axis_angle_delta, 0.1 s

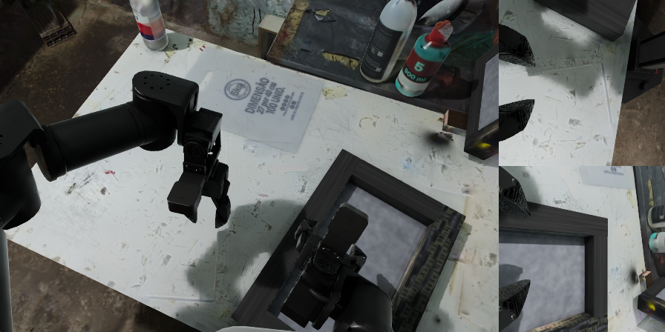R 409 -48 127, 65 -17 -74, -26 -97 0, 81. L 355 226 96, -35 -5 -94, -10 100 -1, 44. Camera 140 49 867, 44 15 -89, 33 -94 0

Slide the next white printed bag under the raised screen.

done
